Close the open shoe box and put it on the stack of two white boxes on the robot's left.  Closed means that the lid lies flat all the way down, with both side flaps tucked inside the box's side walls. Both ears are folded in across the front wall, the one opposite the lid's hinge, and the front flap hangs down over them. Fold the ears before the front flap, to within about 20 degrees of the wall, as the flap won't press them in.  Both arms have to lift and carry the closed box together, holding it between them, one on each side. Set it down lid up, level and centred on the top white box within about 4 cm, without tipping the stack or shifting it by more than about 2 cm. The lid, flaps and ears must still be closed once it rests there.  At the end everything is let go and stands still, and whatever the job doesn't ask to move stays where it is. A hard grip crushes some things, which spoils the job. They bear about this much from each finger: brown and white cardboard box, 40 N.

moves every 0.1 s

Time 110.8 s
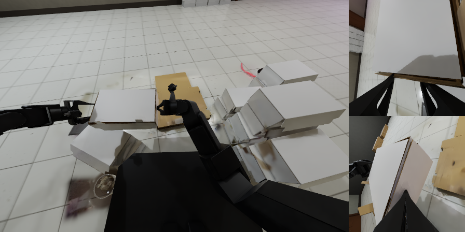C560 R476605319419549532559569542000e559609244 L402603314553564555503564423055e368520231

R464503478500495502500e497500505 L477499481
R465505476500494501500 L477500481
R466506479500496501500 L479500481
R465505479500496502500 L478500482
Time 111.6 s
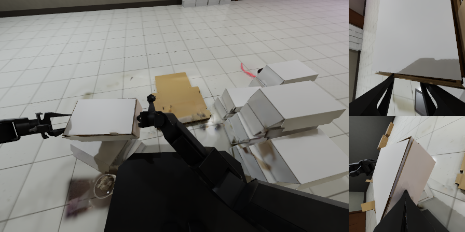C560 R453607305416546528554572545000e551608245 L379606301553564555503564423055e368514227

R464506479 L477502483
R465506478e487498508 L478504483
R465508476e490498510 L478506481
R465510476502496499500 L478506481
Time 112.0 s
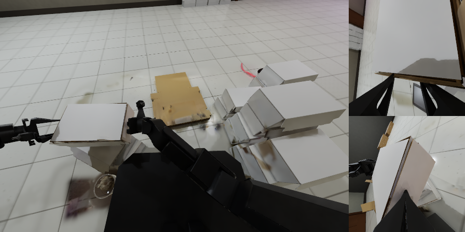C560 R441610299416546528554572544000e545607246 L368608294553565555502564423055e368515228

R468508480501497500500 L481506484
R469512480 L481513485
R472515482e489497508 L485517487
R480515484e496497512 L493518490
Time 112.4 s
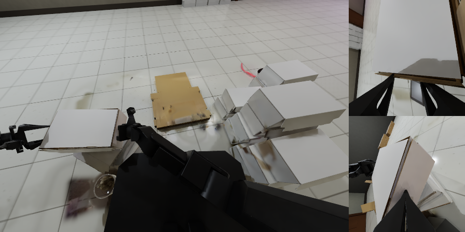C560 R431615292415545527553573544000e540606246 L357611288552566555502563423055e368518229

R490517490501497498500 L503519496
R499516499 L511517503502502497500
R501520498 L514521502501502497500
R501513498e509499514 L514513501500502496500
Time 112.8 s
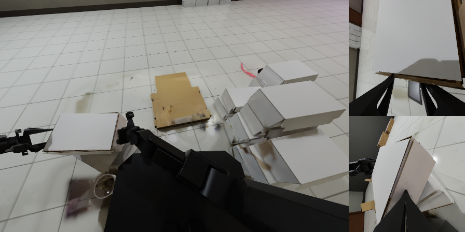C560 R429620291415546527553573544000e540606248 L355617287551566555501564423055e368523231

R501510498e509498516 L514510502500502496500
R500508499504497498500 L513509503501502497500
R501510498 L514511503501502497500
R501507497 L514508502500502496500
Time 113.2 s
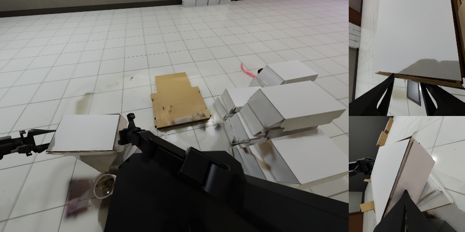C560 R429623292416546527554571545000e542605252 L356620287551566555502563423055e368526232

R500506498 L513508503500502496500
R501509498e507498512 L514509503501502497500
R501511498e508498514 L514510503501502497500
R502510498502498498500 L515509502501503496500
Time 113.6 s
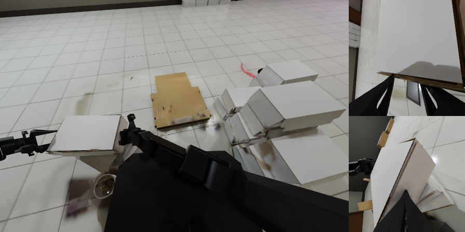C560 R429625292415545527553572545000e543604255 L355622287550566556502564423055e369527232

R502508497 L515508502500503496500
R502507497 L515506501500502496500
R502506497 L515504501500502496500e500505497
R502506497 L515504501500503496500
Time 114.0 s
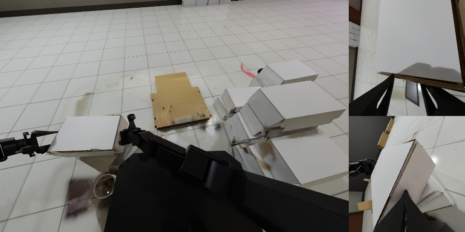C560 R429625292415545527553572546000e543604255 L355623286550566555503563422055e369529232

R502506497 L516502503501503496500
R502506497 L516501506502503496500
R503506497 L516501505502503497500
R502506497 L516501505501503497500
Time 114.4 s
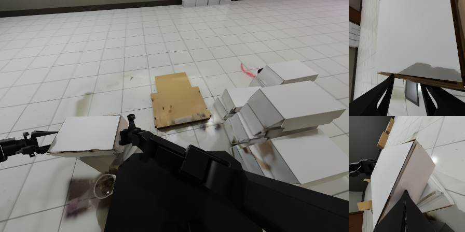C560 R429625292415545527553572546000e543604255 L355624286550566555502563422055e369529232

R502505497 L516501505501503496500
R502505497 L516501505501503496500
R503506497 L516501505502503496500
R502506497 L516501505502503496500
R502506497 L516501505501503496500
R504504497 L509501505501503496500
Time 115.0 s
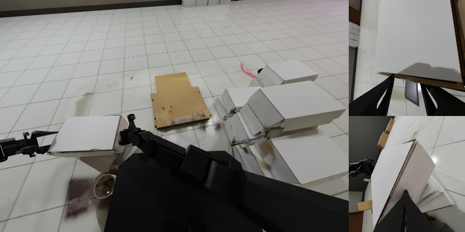C560 R429625292415545527553572546000e543604255 L355624286551566555503562422055e369530232

R505503497 L502500505502503496500
R516501497 L491497506502502498500
R526497497e527504504 L482492506
R524498500e525502506 L481489508
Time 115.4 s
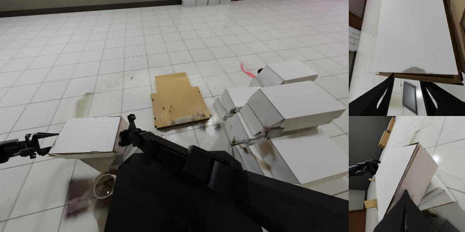C560 R430622289413544525550573546000e545604255 L356626285558563551503561421055e369532233

R525484502502500498500 L474467507503498504500
R529467506502501497500 L469443504503498504500
R523469507504501500500 L468446506504498506500
R515488507504502500500 L473463508505497506500
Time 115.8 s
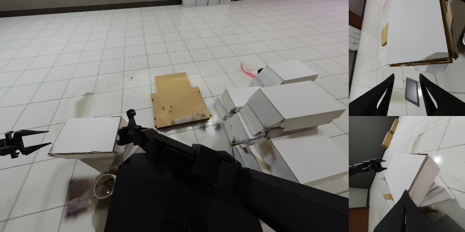C560 R435609288412542524548574547000e549604257 L350615284557564551503561421055e368526231

R514511507501502497500 L487484507504498503500
R514515506500502496500 L491489506503499503500
R514515507500502496500 L491489505502499503500
R514515507501502496500 L491488505502499502500
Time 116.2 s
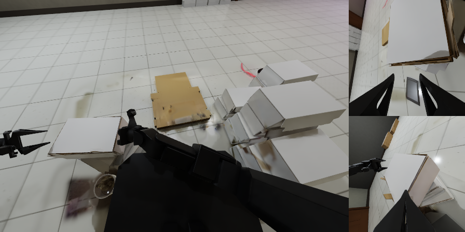C560 R436610288413542524549573547000e549604257 L350614285557564552503562421055e368525231

R512513507501502496500 L491488505503499502500
R507508504 L491492502502499503500
R502502502 L491494500
R501501502 L495496500
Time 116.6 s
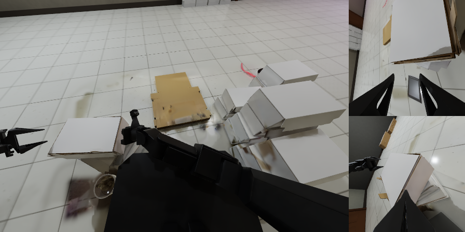C560 R438612289414544526551572547000e551604257 L348612285555564553502563422055e368524231

R501502501 L498499501
R501501501
R501501501
hold
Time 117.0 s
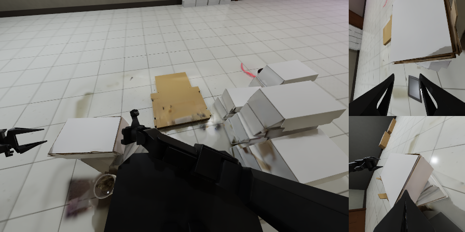C560 R438612289414545526552572547000e551604257 L348612285555564553502563422055e368524231

hold
hold
hold
hold
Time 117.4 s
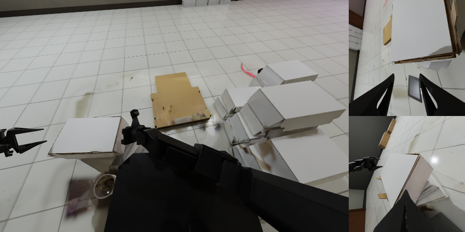C560 R438612290414545526552572547000e551604257 L348612285555564553502563422055e368524231

hold
hold
hold
hold
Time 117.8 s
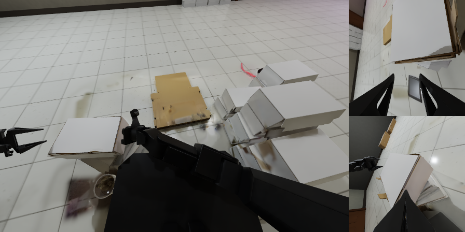C560 R438612290414545526552572547000e551604258 L348612285555564553502563422055e368524231

done
